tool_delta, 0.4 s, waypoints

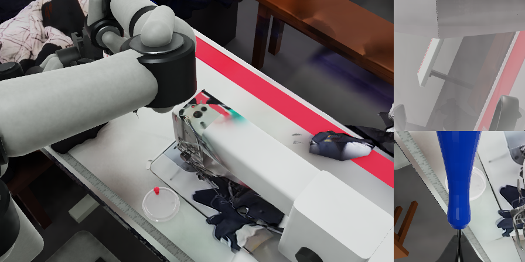R -137 794 572, 2 97 -23, 92 7 40, 1. L -193 842 770, 90 11 42, 11 88 -47, 69. Camera 1034, -1 84 54, 100 1 0

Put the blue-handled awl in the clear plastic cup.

R567514480494500514499 L510506498504500500498
